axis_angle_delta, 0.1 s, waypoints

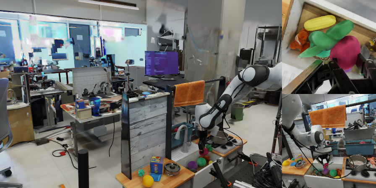R 636 -147 161, -6 -7 -100, -46 89 -4, 38. Camera -146 912 860, 80 -55 -23, -57 -82 0

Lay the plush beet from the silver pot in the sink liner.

position: -1.3 2.7 -1.1; rotation: -0.23 0.12 0.97 11.1; gripper: 0.0
